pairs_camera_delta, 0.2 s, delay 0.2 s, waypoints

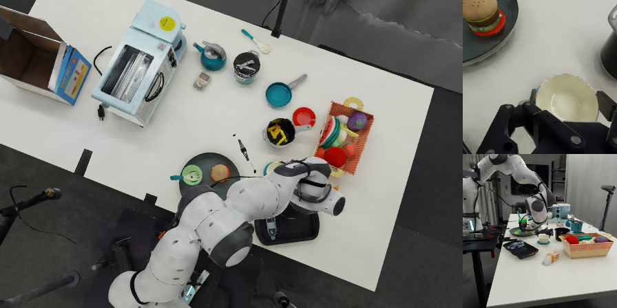R 178 68 1357, -50 -30 81, 65 -75 13, 82. Camera 1395, 0 -17 -98

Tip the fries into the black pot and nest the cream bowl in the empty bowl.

position x=+0 y=-2 z=-2 rotation rx=+0.4 ry=-0.2 rz=-0.1 grip=-39
